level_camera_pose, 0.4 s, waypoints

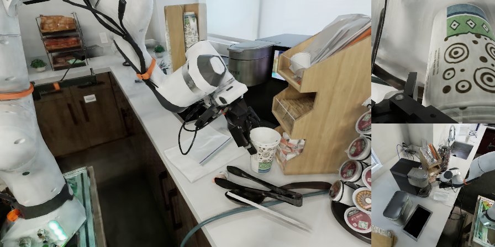R 188 397 530, 50 82 -28, 50 0 87, 88. Camera 479, -4 49 87, 100 8 0
R547599383550582472550500587088

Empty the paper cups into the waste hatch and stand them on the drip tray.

R548600383550582471549500587088
